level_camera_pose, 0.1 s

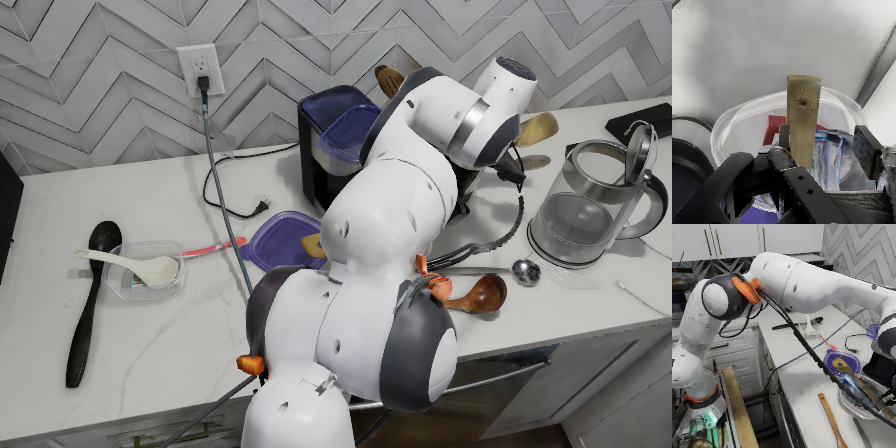R 194 759 622, -22 97 -4, 28 2 -96, 50. Camera 865, 0 78 62, 100 0 0
R548690406478597496528502404050

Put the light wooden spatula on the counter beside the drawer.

R549695408479598497527503404050
